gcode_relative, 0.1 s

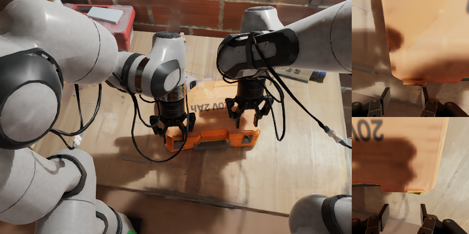R 363 -99 128, -38 -4 -93, 21 -98 -5, 53. L 302 125 96, -34 -2 -94, 22 -97 -6, 54. Camera -107 -6 915, 51 14 -85, 15 -99 -8

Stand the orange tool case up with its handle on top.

T1 G91 G1 X0.4 Y-1.7 Z3.5 A0.5 B-1.8 C-0.1 S54.2
T2 G91 G1 X-1.4 Y-0.7 Z-0.3 A0.3 B-2.2 C0.0 S54.3
